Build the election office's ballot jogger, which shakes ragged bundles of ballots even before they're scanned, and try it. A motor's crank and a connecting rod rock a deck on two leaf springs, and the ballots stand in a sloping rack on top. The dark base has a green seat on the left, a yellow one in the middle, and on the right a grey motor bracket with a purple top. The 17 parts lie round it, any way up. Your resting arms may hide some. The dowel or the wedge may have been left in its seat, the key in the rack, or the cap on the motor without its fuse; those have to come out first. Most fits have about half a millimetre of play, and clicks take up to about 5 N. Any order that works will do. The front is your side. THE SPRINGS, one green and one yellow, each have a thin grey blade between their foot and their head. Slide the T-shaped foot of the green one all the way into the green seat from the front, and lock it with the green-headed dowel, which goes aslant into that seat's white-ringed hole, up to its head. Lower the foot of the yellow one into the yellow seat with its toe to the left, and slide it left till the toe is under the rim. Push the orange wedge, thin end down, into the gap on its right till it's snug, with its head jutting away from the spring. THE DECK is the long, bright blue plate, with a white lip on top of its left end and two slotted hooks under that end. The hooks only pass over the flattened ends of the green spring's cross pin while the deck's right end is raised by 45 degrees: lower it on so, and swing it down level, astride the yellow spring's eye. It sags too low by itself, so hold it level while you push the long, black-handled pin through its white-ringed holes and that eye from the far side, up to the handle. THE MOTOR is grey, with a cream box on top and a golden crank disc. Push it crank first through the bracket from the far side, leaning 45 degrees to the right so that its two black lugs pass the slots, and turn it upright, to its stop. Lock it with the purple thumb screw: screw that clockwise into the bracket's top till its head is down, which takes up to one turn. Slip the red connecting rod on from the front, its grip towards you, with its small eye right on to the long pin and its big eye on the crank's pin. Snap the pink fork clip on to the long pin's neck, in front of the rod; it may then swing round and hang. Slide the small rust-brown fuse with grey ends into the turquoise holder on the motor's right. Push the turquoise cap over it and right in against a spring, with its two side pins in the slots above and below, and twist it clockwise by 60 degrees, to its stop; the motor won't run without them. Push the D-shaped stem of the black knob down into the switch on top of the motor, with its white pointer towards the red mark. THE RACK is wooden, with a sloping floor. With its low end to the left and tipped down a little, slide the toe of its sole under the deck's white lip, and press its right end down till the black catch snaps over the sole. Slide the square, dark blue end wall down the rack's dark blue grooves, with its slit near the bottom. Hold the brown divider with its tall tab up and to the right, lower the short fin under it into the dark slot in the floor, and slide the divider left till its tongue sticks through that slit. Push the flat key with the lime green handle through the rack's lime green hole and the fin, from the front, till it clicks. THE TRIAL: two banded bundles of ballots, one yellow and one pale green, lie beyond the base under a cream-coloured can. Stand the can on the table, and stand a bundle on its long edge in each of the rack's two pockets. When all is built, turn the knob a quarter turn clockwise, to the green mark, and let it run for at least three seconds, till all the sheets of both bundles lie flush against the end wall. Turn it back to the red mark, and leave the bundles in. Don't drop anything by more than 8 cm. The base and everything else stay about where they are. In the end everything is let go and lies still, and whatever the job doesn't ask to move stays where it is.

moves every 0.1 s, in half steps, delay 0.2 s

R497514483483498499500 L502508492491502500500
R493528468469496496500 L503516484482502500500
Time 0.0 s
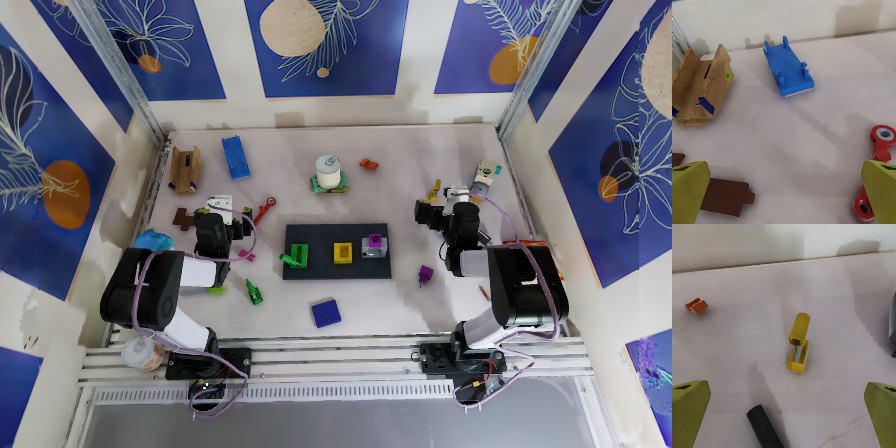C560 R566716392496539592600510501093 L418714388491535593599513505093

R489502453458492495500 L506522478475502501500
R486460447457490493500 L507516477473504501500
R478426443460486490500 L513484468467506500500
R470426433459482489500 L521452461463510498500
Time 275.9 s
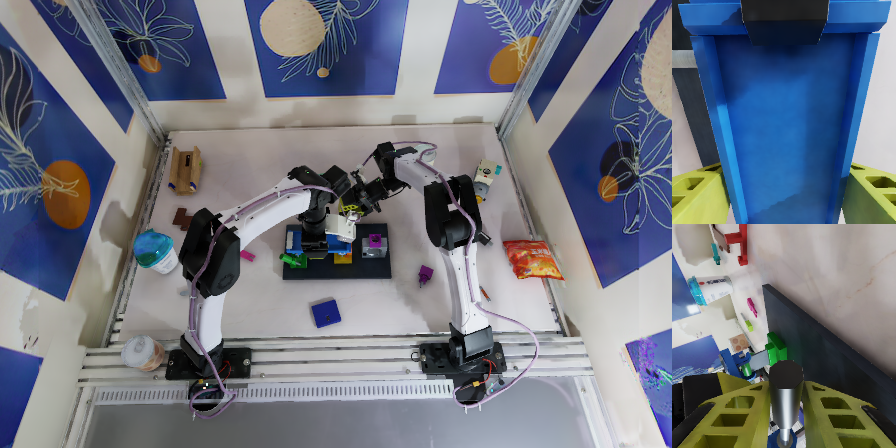C560 R496719384417549473552585496017 L484716359500600497499497400060

R496498489
R495498487
R494500484
R495502482
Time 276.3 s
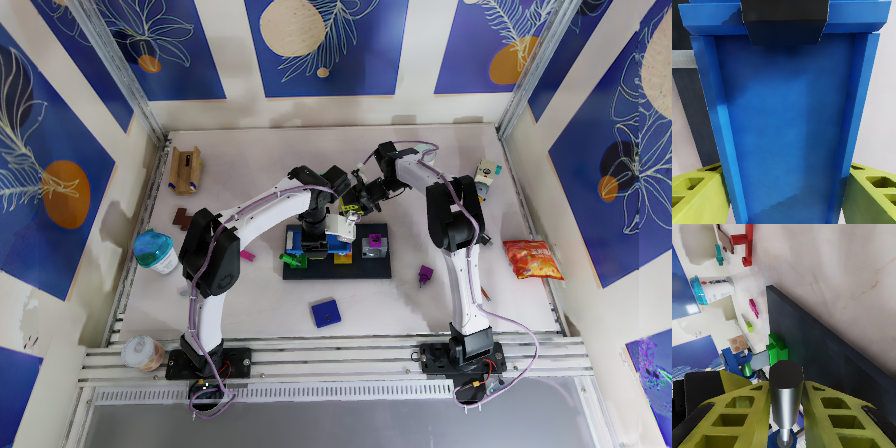C560 R496718384417549475551586499016 L484716359500600497499497400060

R496502480
R495502482
R495502482
R493502481496496498490
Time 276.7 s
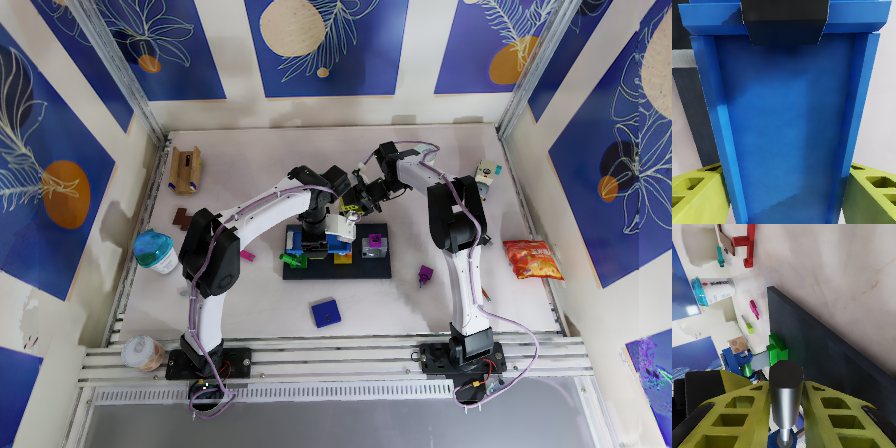C560 R497718384416549476551586500016 L484716359500600497499497400060

R495502482496496498490
R495502482496494498490
R496498494
R496498494
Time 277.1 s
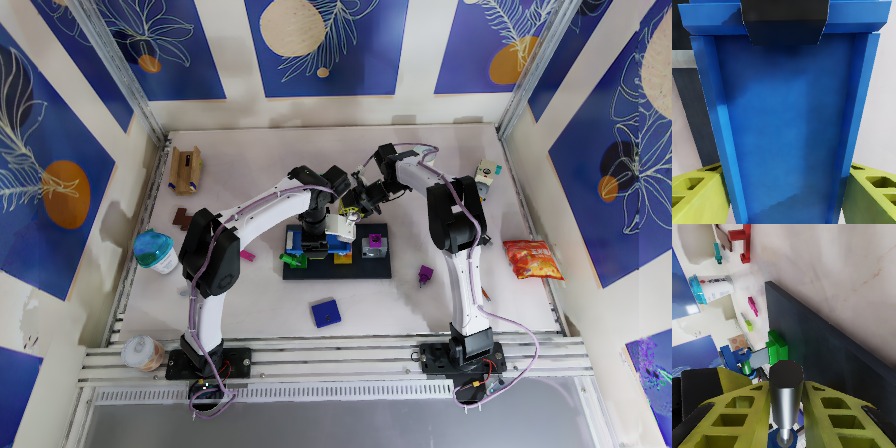C560 R496719382417549474551586498016 L484716359500600497499497400060

R496498494
R495498496
R497498496
R497498496
R497498496
R497498496
R497498496
R497498496
R497498496
R497498496
R497498496
R497498496
R497498496
R496498494
R495498491
R497498488
R496498485
R498498481
R496500480
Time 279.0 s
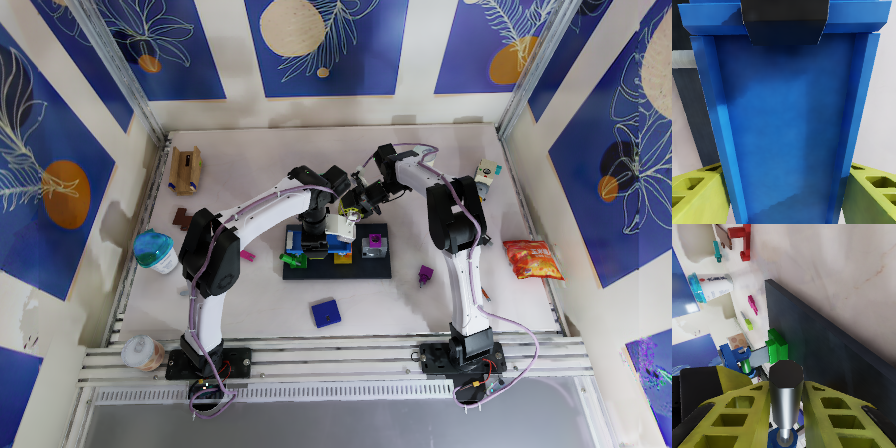C560 R496719382417549474551586499016 L484716359500600497499497400060

R496500480
R498500481
R497500483
R497500483
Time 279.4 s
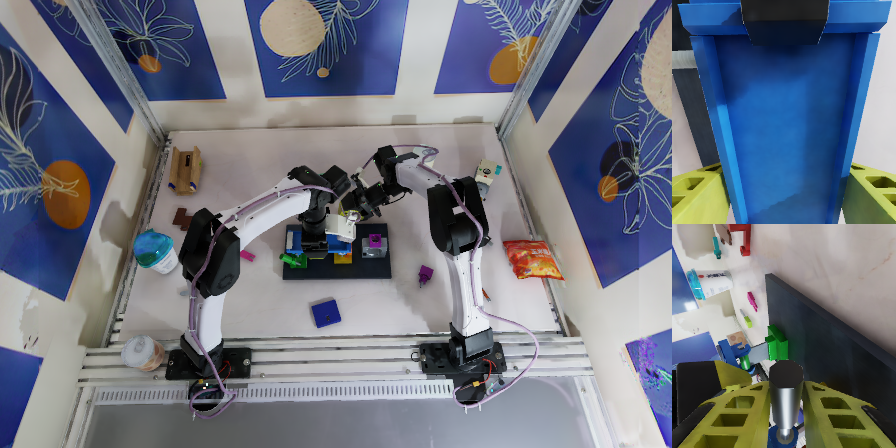C560 R496718380417549474551586500016 L484716359500600497499497400060

R498502481
R497502479
R498502477
R498502477
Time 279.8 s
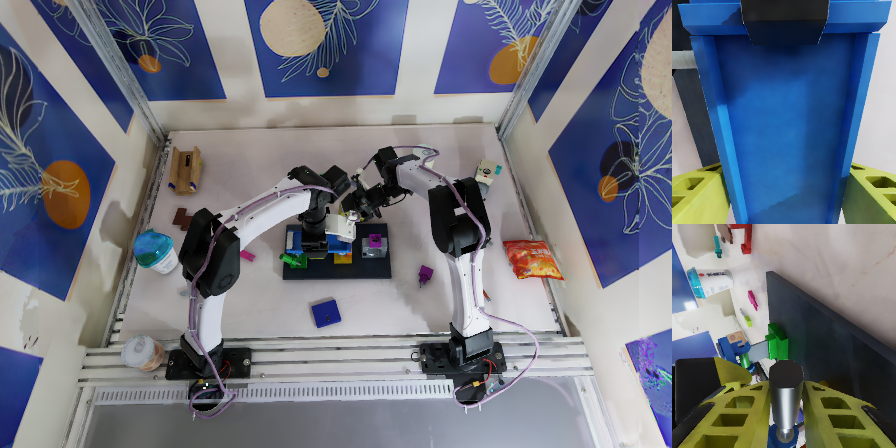C560 R496718379417549475551586501016 L484716359500600497499497400060

R496502480
R496502480
R498502481
R497500488
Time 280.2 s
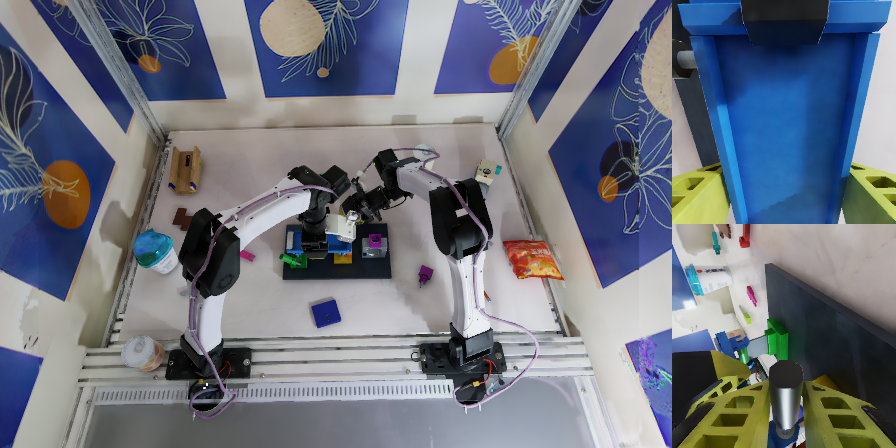C560 R496718376417550474551586500017 L484716359500600497499497400060

R499500488
R497500488
R497502488
R499502488
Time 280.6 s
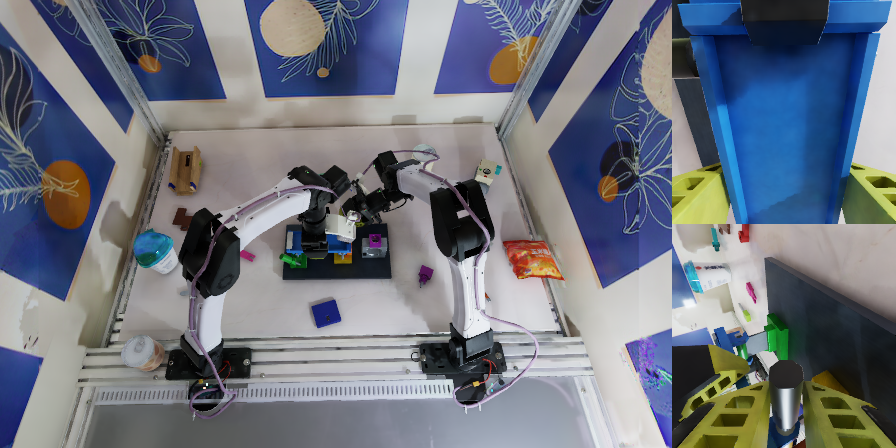C560 R496718375417549474551586501017 L484716359500600497499497400060

R498502490
R497502492
R497502492
R497502492
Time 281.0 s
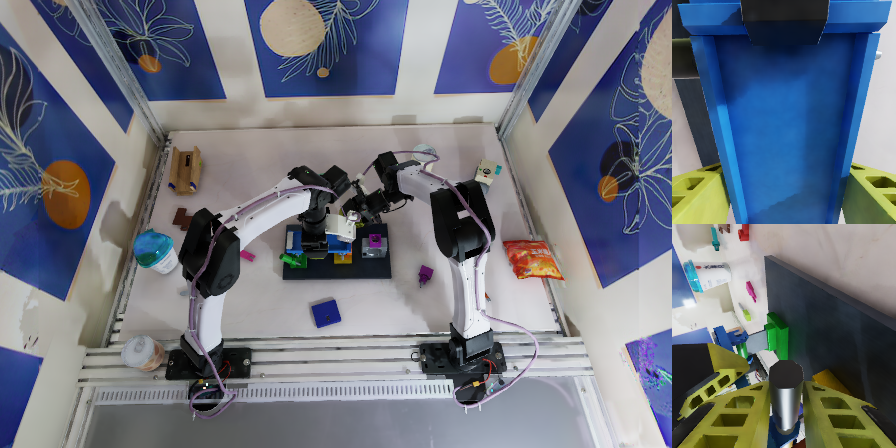C560 R496718374417549474551586501017 L484716359500600497499497400060

R497502492
R498502495
R498502495
R498502495
R496502494
R498502495
R498502495
R498502495
R496502494
R496502494
R496502489500500500490
R498500486
R498502481
R498500486
R496502485497500501490
R498502481493500501490
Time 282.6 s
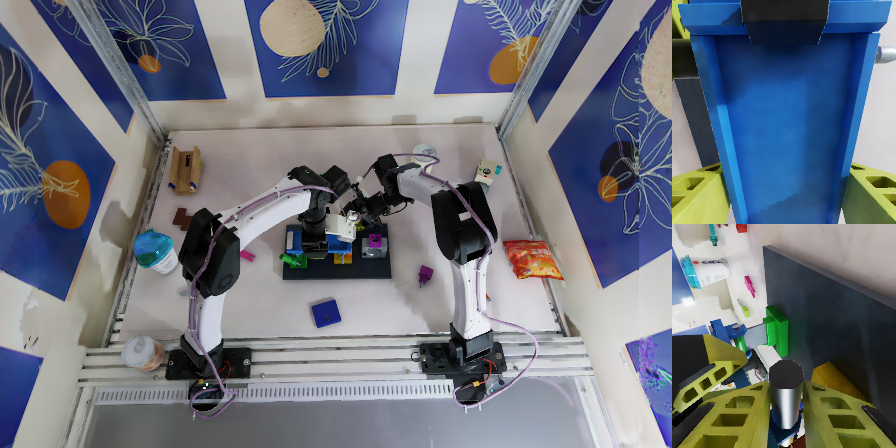C560 R496718371418550473552586500017 L484716359500600497500497400060

R497502479491498500490
R496504476489498499490
R495504478489498499490
R496504480491498500490
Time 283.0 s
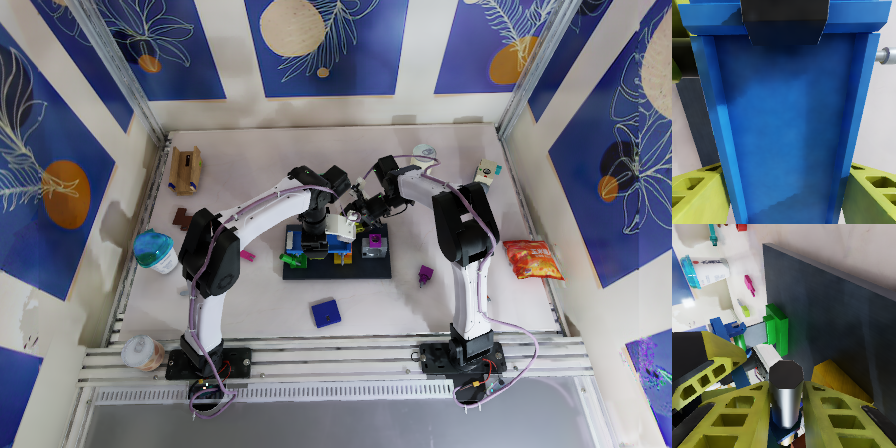C560 R496718371417550474552586500017 L484716359500600497500497400060

R498504486494498499490
R499504493497500501490
R501502498499500502490
hold
R502502501502502501490
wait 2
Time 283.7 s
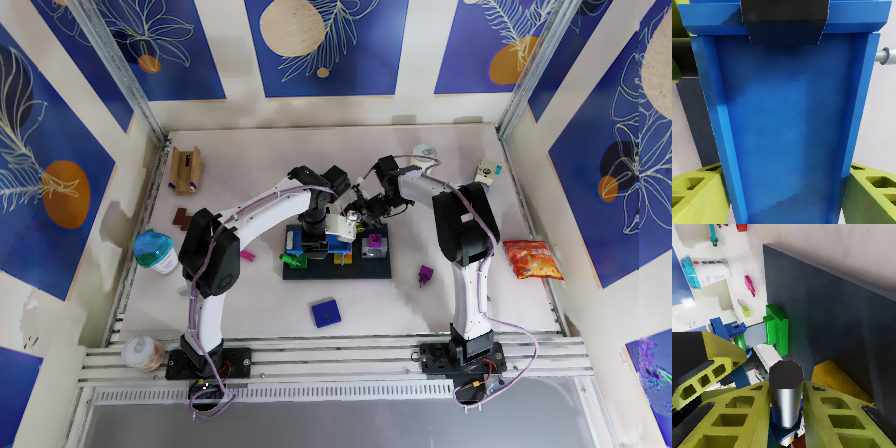C560 R496718371417550474552586500017 L484716359500600497500497400060

hold
hold
hold
R501502498500500500526
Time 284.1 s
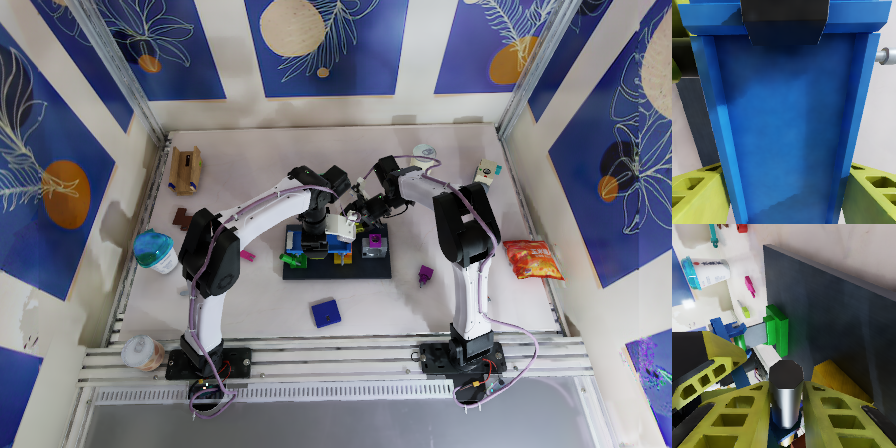C560 R496718371417550475551586500017 L484716359500600497499497400060

R502502496498500499526
R505500498498500499522
R516494523508502502500
R527488522508502502500
R539482521506500501500
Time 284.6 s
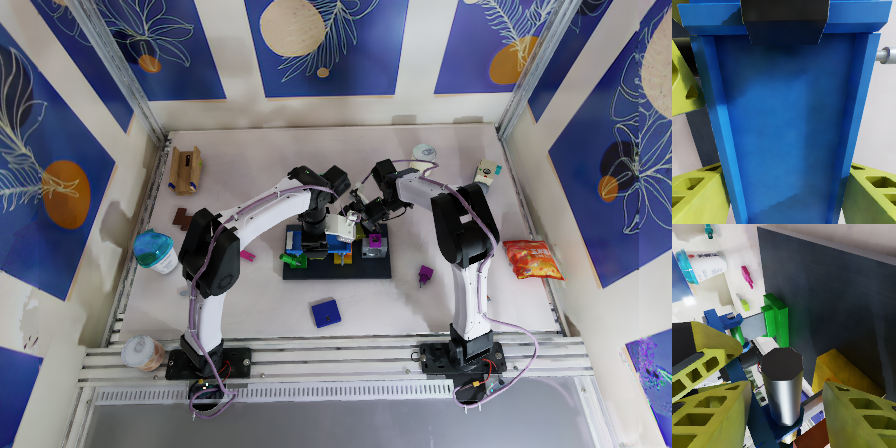C560 R496719367418549471552585497041 L483716359500600497500497400060

R553470528508500502500
R564464533508500502500
R557468538513502502500
R544478547517504501500
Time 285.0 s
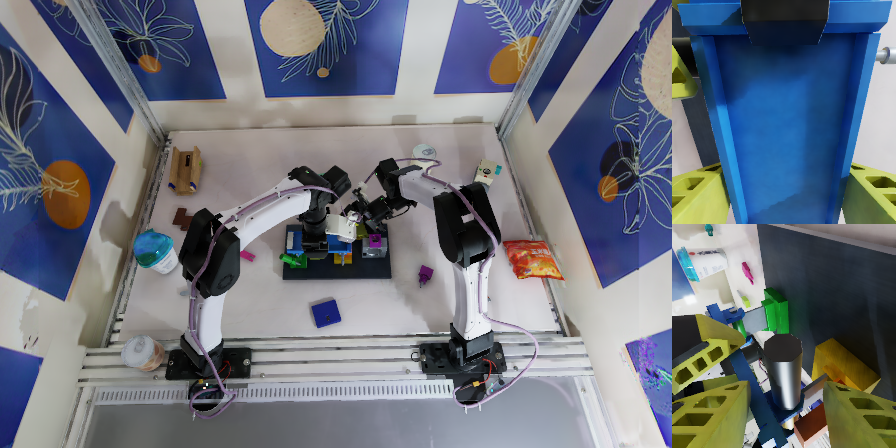C560 R499717366418549469553585494042 L484716359500600498499498400060

R536486555519506502500
R533488560521508501500
R532490559521508501500
R528494558521508501500
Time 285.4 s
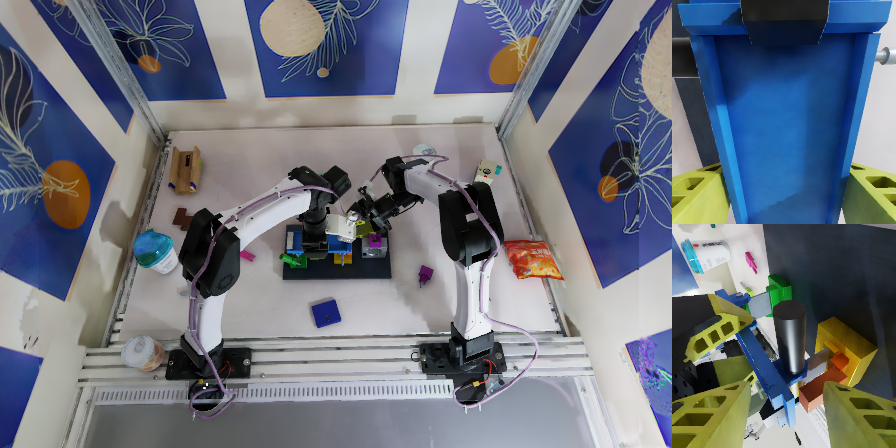C560 R502713366419548467552585494042 L484716359500600498500498400060

R527496559521508501500
R525496559521508501500
R525498559521508501500
R525498559521508501500
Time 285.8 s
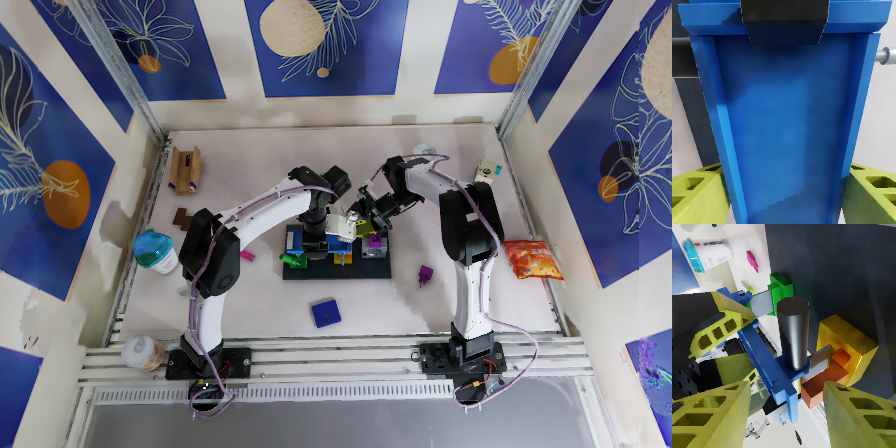C560 R502713366419547466552585493042 L484716359500600498500498400060

R523500555521506501500
R514506540518504500500
R503512521514500498500
R499518511510498498500
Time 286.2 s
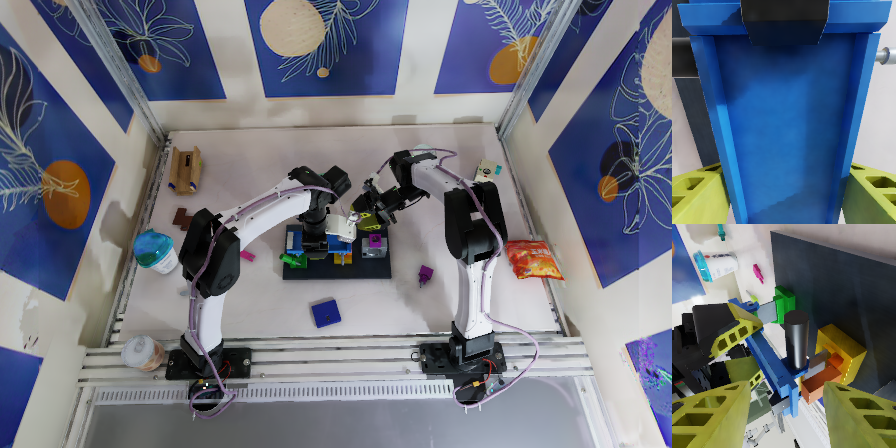C560 R505710371417547472551586495042 L484716359500600498500498400060

R499516511508498497500
R499514506
R498512504
R499510502
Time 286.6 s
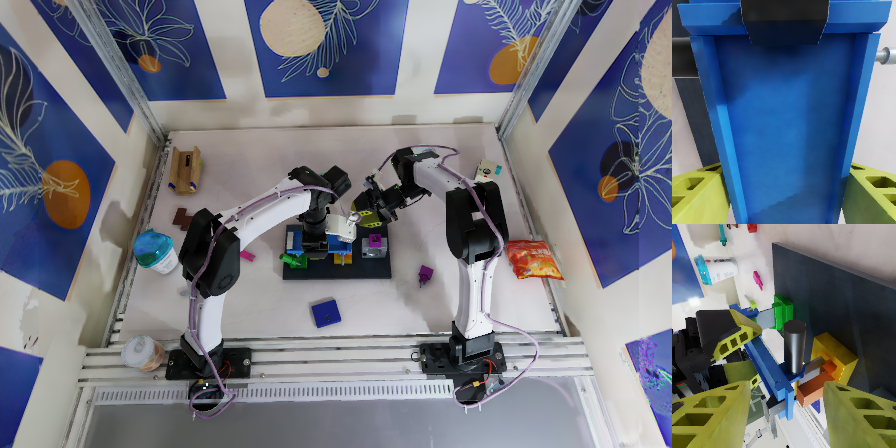C560 R506711373417549474551586499042 L484716359500600498500498400060

R500508500
R498506499
hold
hold
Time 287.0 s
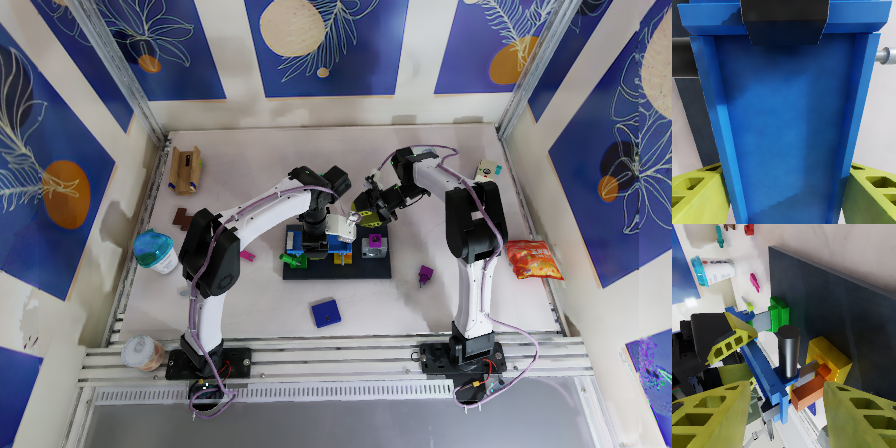C560 R506712373417550475552586500042 L484716359500600498500498400060

hold
hold
L500502500499500502526
L500500500500500500526
L497498496497500501523
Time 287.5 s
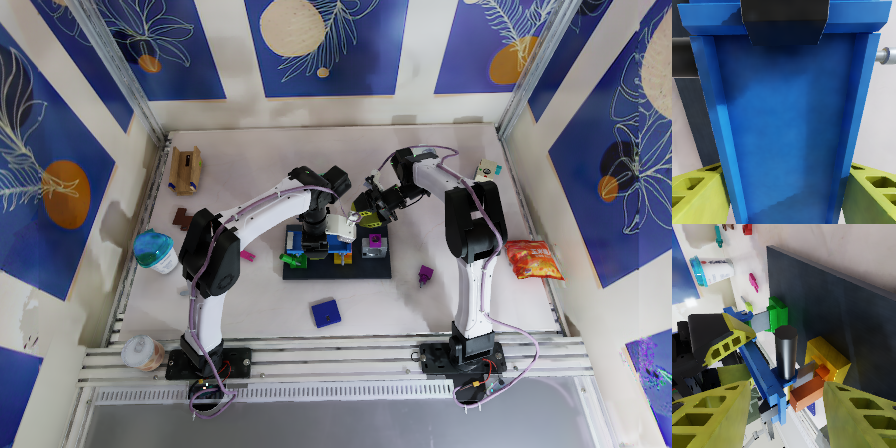C560 R506712373417550474552586500042 L484716359500600498500498400061

L492480489
L488456488497500501500
L485442484
L485422486
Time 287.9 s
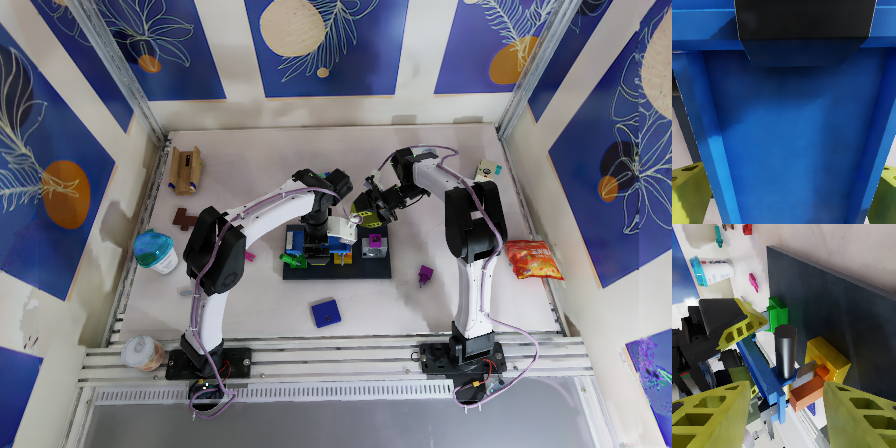C560 R506712373417550474552586500042 L484720360499600497500497400084

L487402490
L493402497501498498500
L492412498504498497500
L486436491
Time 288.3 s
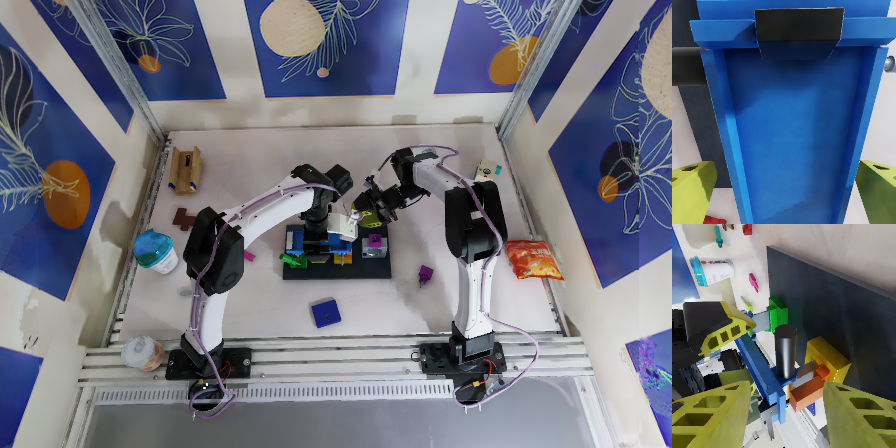C560 R506712373417550474552586500042 L485714360500600497500497400084

L482450487
L482456487
L484456488
L485456490
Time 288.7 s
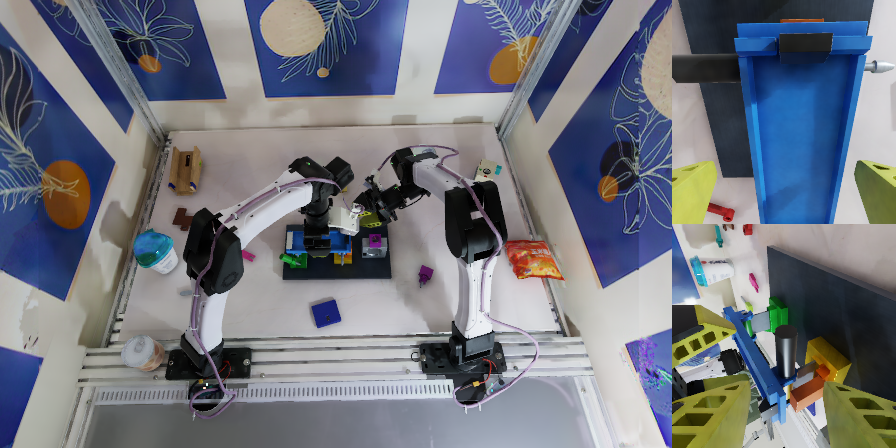C560 R506712373417550474552586500042 L486710361501600498500498400084

L485456490
L486460491
L487468490
L489476490
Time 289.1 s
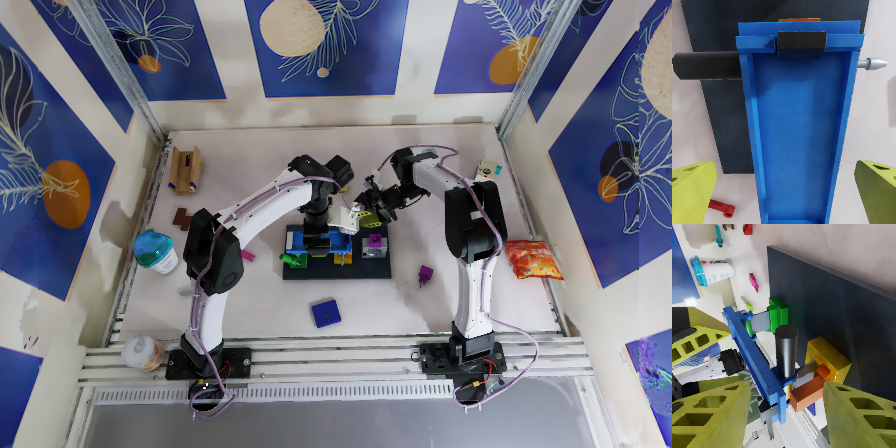C560 R506712373417550474552586500042 L485709361501600498500498400084

L494480495
L498482499
L499490502
L501498503
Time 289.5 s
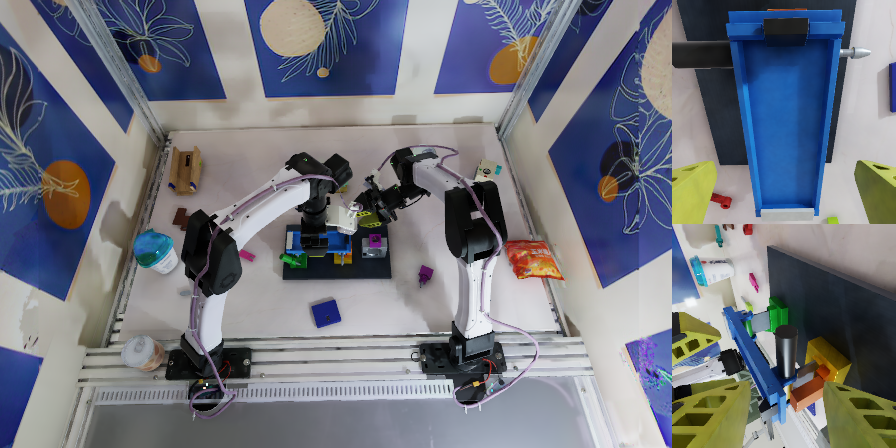C560 R506712373417550474552586500042 L484706359500600497500497400084

L501502503
L501504503
L501504503
L501502503
L501502503
L501504503
L501502503
L501502503
hold
R518504504503502493539 L505500504502496492500
R533510509507504486539 L509498509502490486500
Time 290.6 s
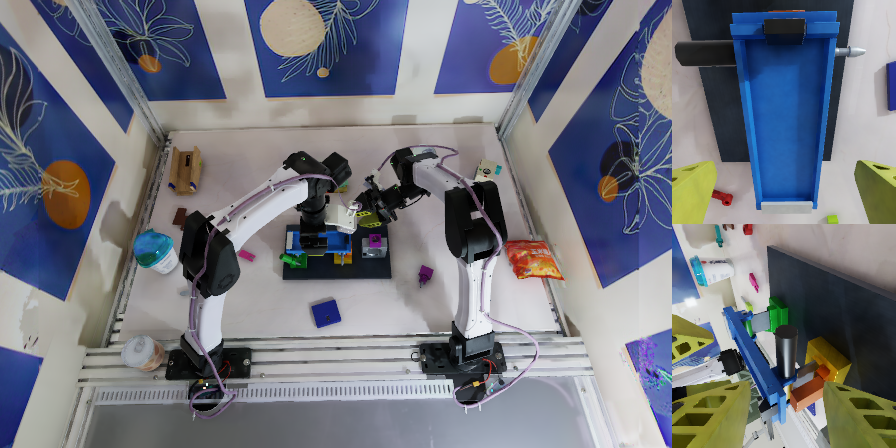C560 R506712373417550474552586500042 L484705359500600498500498400084

R561510520514508476521 L502492510502482477500
R585510527519510469500 L497488507502476472500
R586502528521510470500 L496488505502478472500
R593492529524512469500 L497486505502478472500
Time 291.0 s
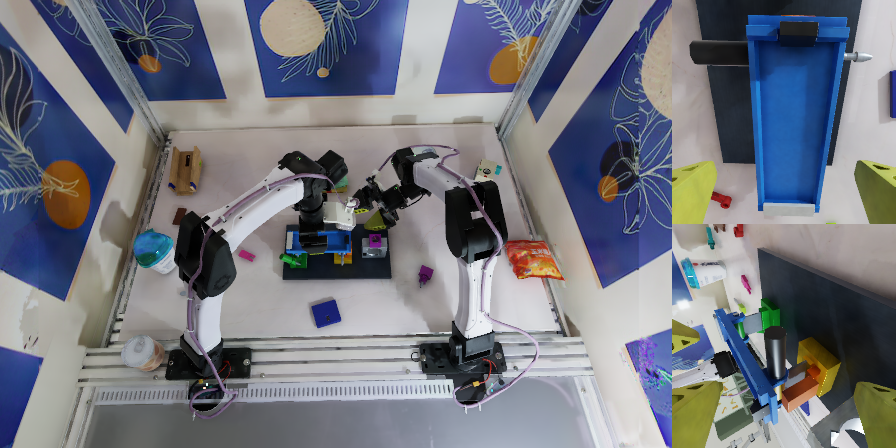C560 R508714375420555476556583501081 L483704360506600499505499400084

R594480527528510469500 L497488505501478470500
R592476526528510469500 L496492505500478471500
R598478527527512466500 L491490505501478470500
R602482528525514466500 L493486506505478467500
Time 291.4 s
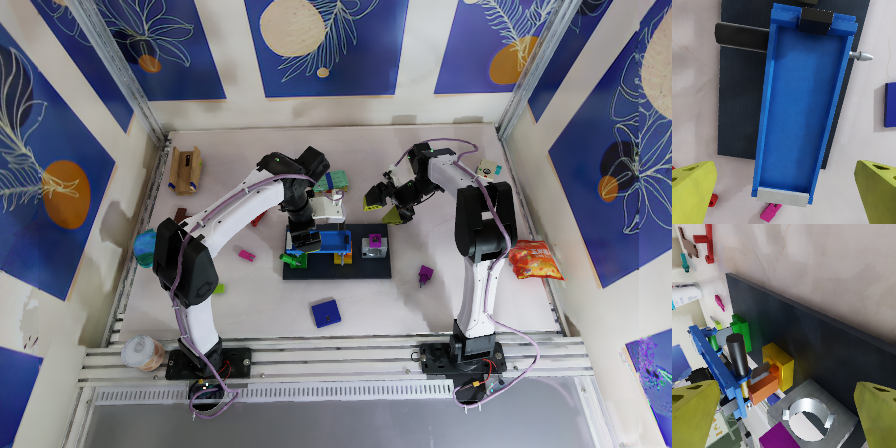C560 R520716380426566486567575502081 L479701360517599502517499402084

R596484526524514467500 L493486506504480469500
R598482527525514466500 L490484506505482467500
R601480530528516465500 L489484508506482465500
R595480529527514466500 L488488506505484467500
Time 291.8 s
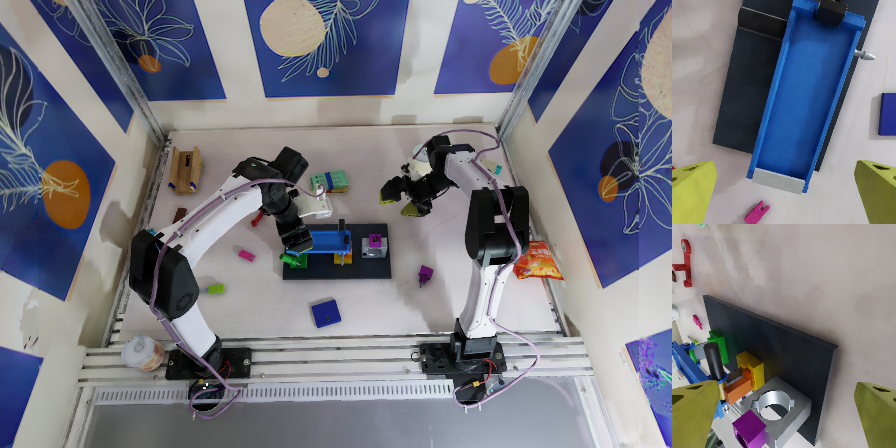C560 R533716385435576498576565501081 L475699360528596506529498404084

R599480534528516465500 L478490505508486469500
R604482536526518464500 L466492506512486466500
R597482537527516466500 L465496503511488468500
R600478541528518465500 L456496504513488468500
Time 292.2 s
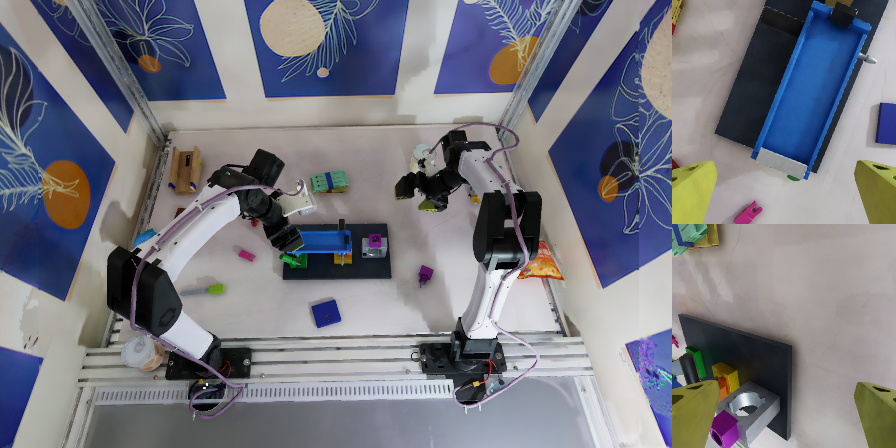C560 R544715388446584507584554498081 L468697360539591512539496408084

R601474544529520463500 L453498502517492468500
R598470545531520464500 L450504498518492471500
R602466546531522462500 L446504497522494473500
R606464548530524461500 L445502498525496474500
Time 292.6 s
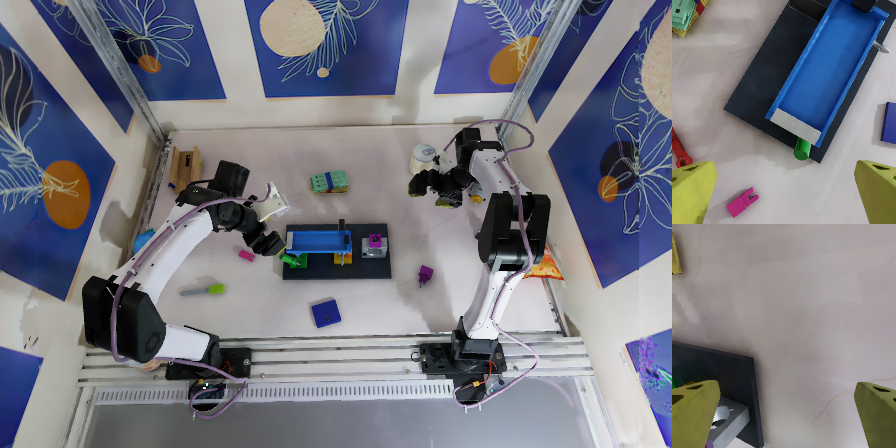C560 R556716392458589515590543494081 L457698359547585521550493414084

R605466545529524463500 L447502499526496477500
R610464548528528460500 L445504498527494480500
R616458553531530459500 L446506497526494482500
R606456548529528463500 L454504498525496485500
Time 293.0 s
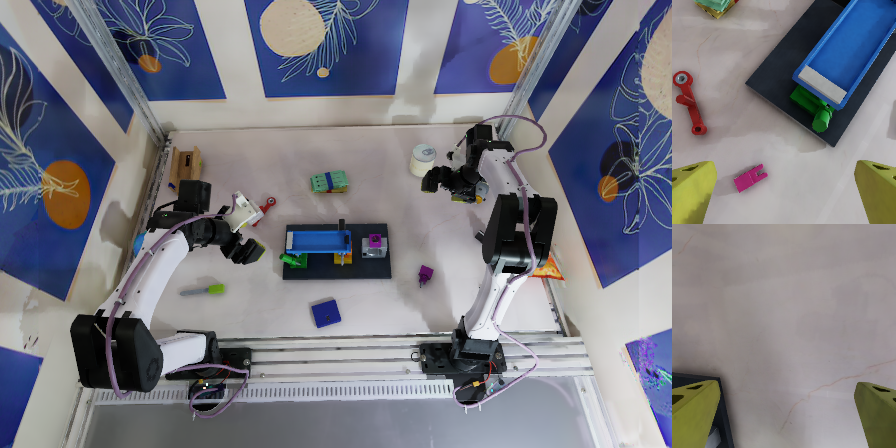C560 R567716396472593524594531489081 L444699356552579533560495420084

R610452552530530461500 L467506500519498489500
R616448555531532459500 L476506500515500492500
R607450551530530461500 L484508501512500494500
R613452551528532460500 L494506504511504496500
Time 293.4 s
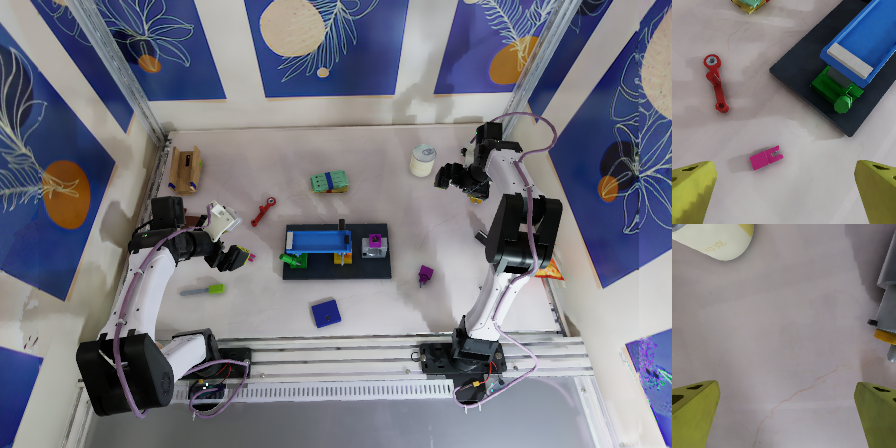C560 R579716400487594530596520480081 L434701355552573544567497426084

R612456549528532460500 L506502505509508495500
R604456547526530464500 L508500506509508495500
R599468547523528466500 L508500506509508495500
R589476545520524472500 L508500506508508497500
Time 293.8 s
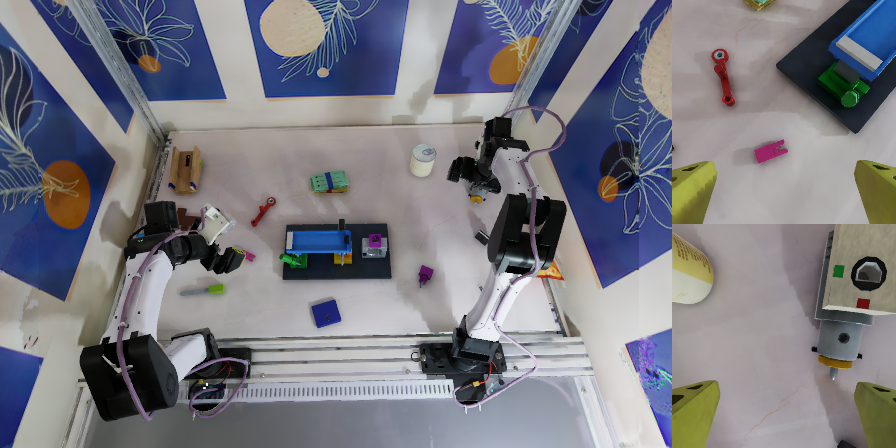C560 R589713405503593537595509471081 L432702354552572546569497428084

R583484544518522475500 L508502506508508497500
R569490533515518478500 L506500505505506498500
R559494530513516482500 L505500504504504497500
R550494530514514485500 L503500504
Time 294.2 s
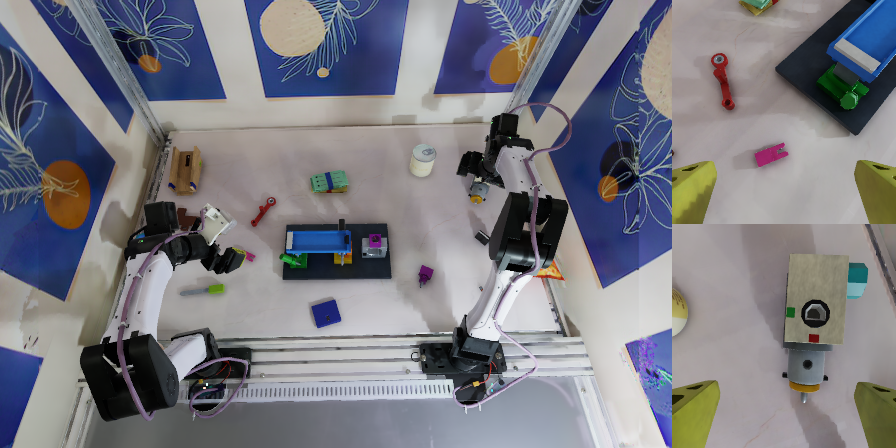C560 R597712409513590541594502465081 L432702354553571547567498426084

R547498531513512486500
R548500529513512486500 L500504500
R547496527513512486500 L498506499
R546494524510510487500 L498506499
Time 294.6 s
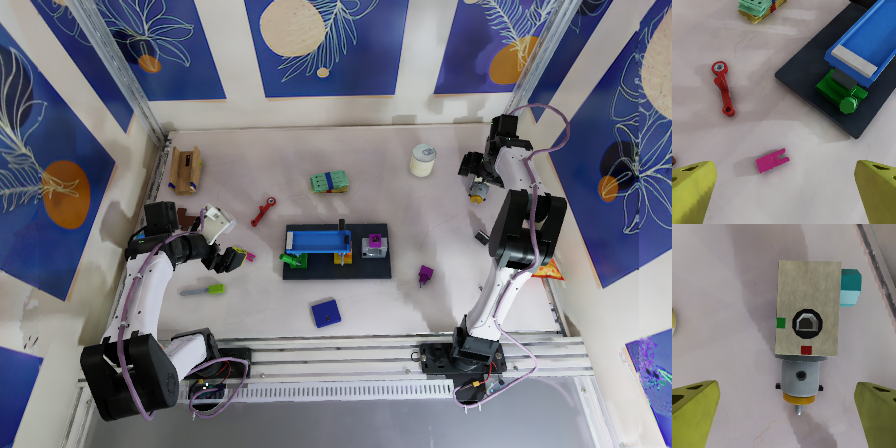C560 R599714410515590541593501464081 L433701355555569547566499425084

R543498521510510487500 L499504497
R542498520510510489500
R542494520510510489500
R541492517510510489500
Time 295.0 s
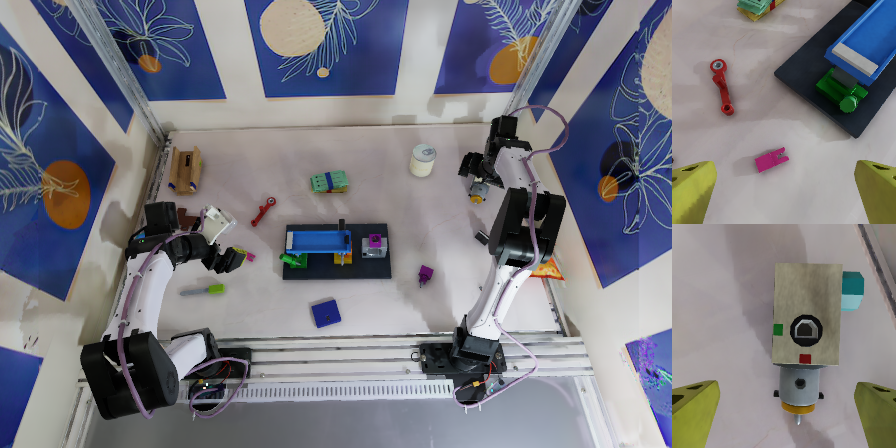C560 R599715411515590541593501463081 L433702355555569547566498425084

R540490519510510487500
R538486518510510487500
R538486518510510487500
R534488516510508489500
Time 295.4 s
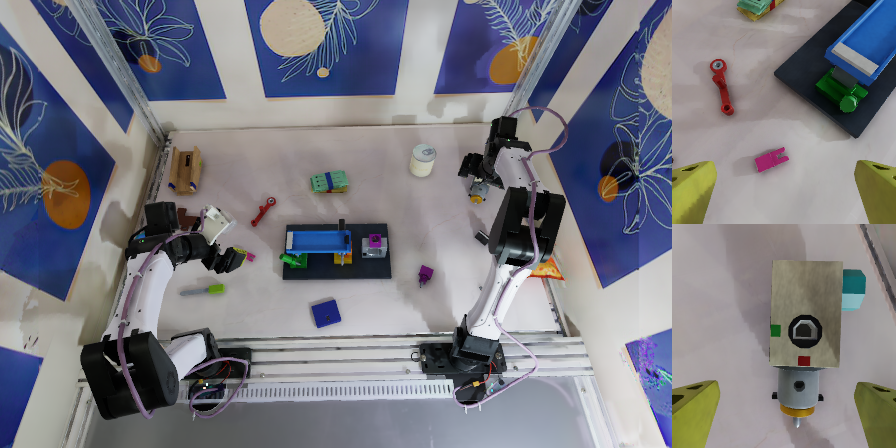C560 R600716411515590540593501463081 L433702355555569547566498425085

R525490512508506493500
R514492509504504495500
R504496506
hold
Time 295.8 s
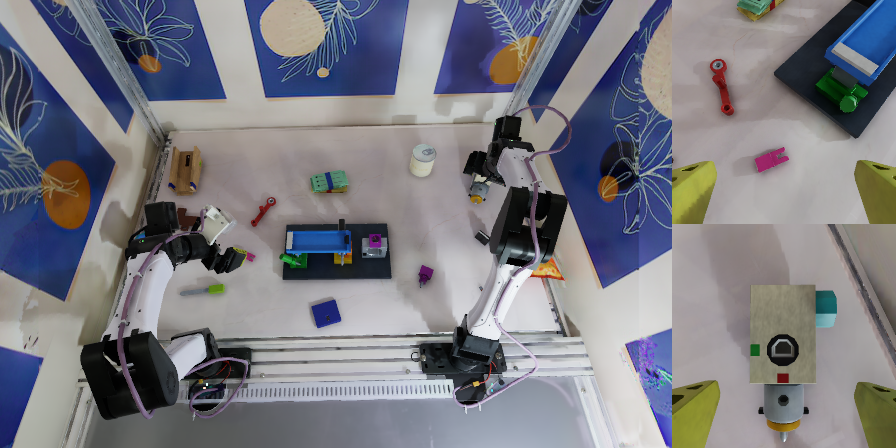C560 R604715413521588543591498459081 L433702355555569547566498425085

hold
R495502497
R495502497
R496502498
R497502496
R497502496
R497502496
R497502496
R499502497
R496504503502498501500
R494506508504496502500
R490514515504494500500
R491522520504494500500
R495534520504494502500
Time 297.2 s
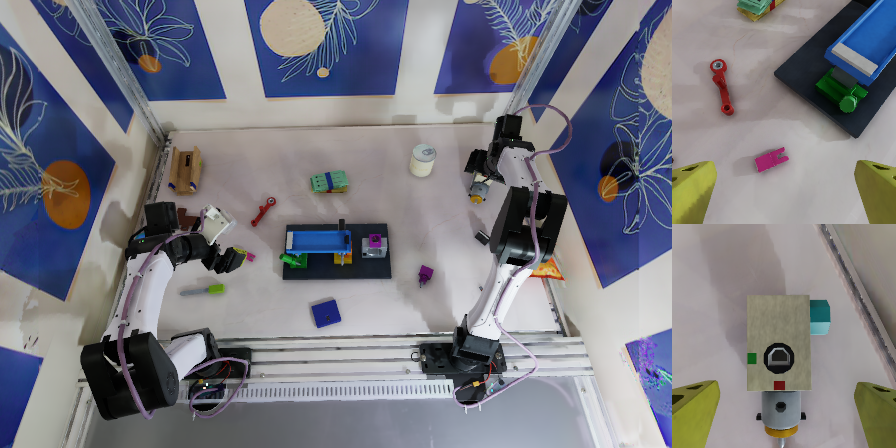C560 R605714414522587544591498458081 L433702355555569547566498425085

R497538516
R497534512
R498530510
R498528508
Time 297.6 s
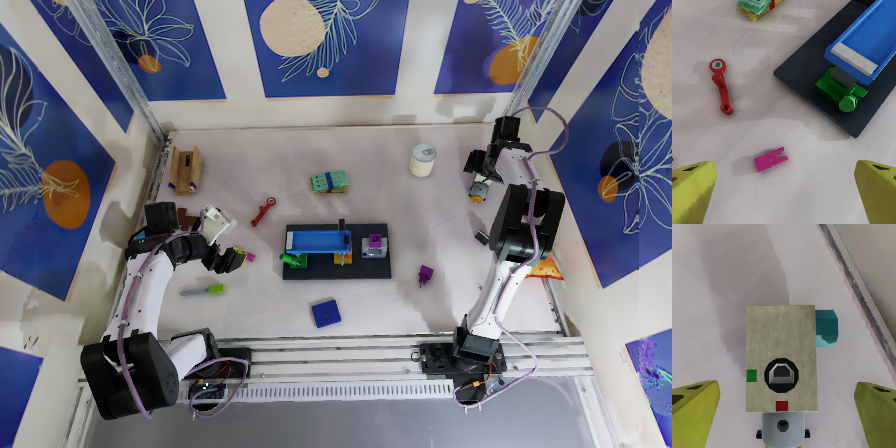C560 R606717416523586545591498458081 L433702355555569547566498425085

R497532505499496502500
R496532503
R496530503
R496526503497496501500
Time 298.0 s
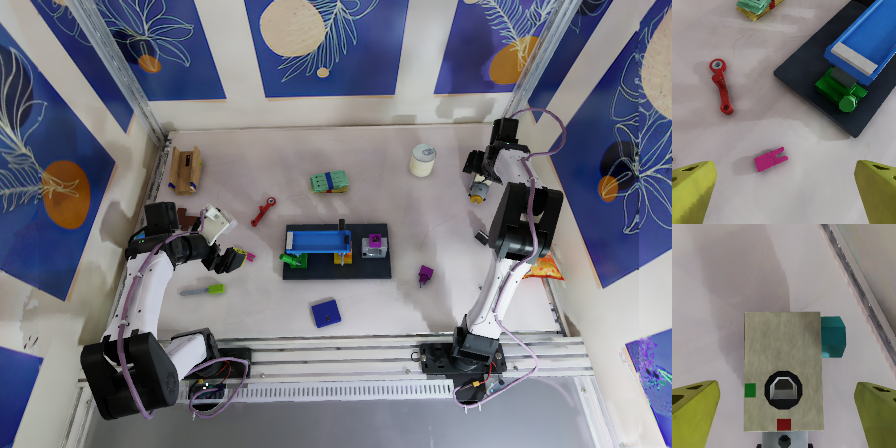C560 R606720418523586546591498458081 L433702355555569547566498425085

R496524500
R496520500
R496514500
R495510502
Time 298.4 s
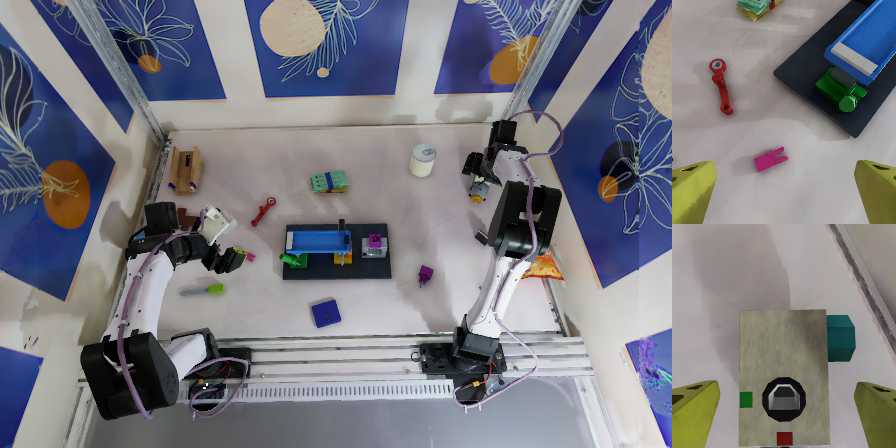C560 R606722418522587545591498458081 L433702355555569547566498425085

R495510502
R495510502
R496510500
R496510498
R495510496
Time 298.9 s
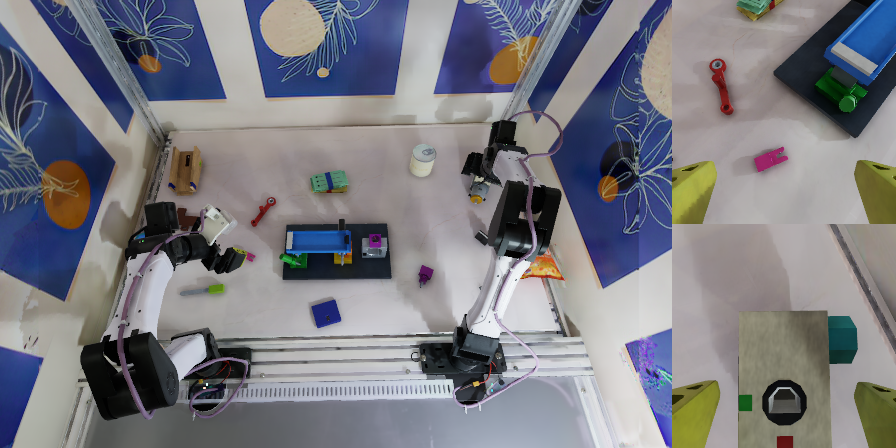C560 R606723419522586545591498458081 L433702355555569547566498425085

R495508496
R497506496
hold
hold
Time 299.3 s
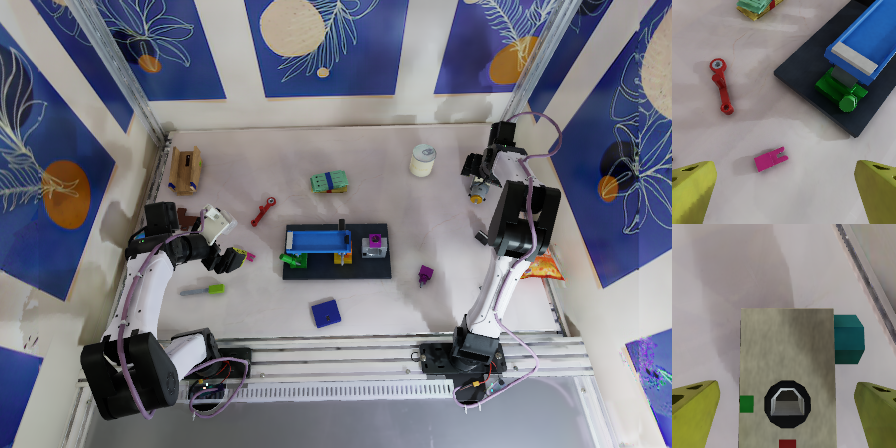C560 R606724418522586545591498460081 L433702355555570547566498425085

hold
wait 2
R501500498499500502460
R501500498499500502460
R500500500500500500460
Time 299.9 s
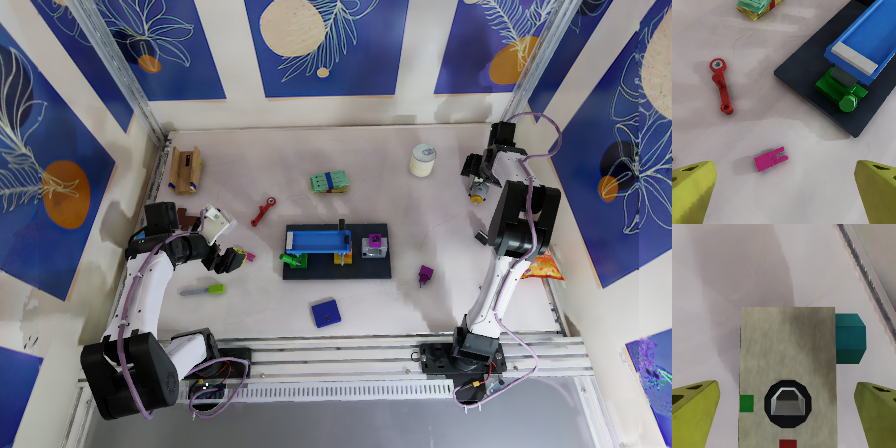C560 R606724418521587545592498460072 L433702355555570547566498425085

R500500500500500500460
R500500500500500500460
R500500500500500500460
hold
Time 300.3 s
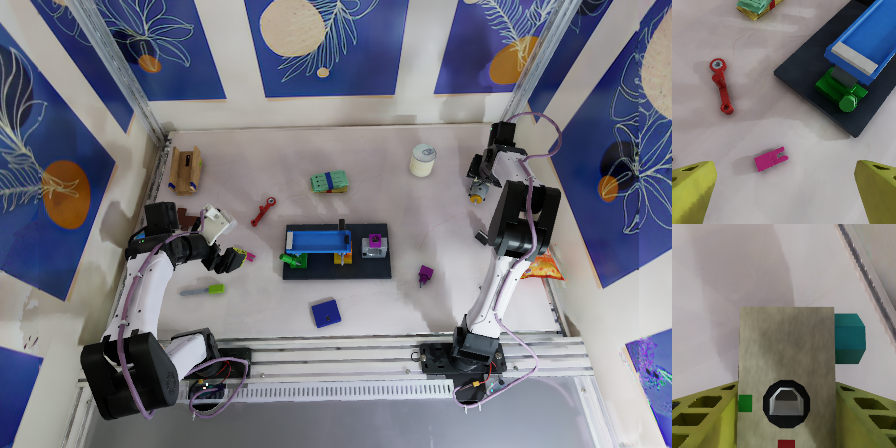C560 R606724418521587545592498460046 L433702355555570547566498425085

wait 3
R498496495497500501490
R496490489495500502490
R492472489494498504490
R487452490495498506490
R467430491500494513490
R450408498510492520490
R423390494521488530490
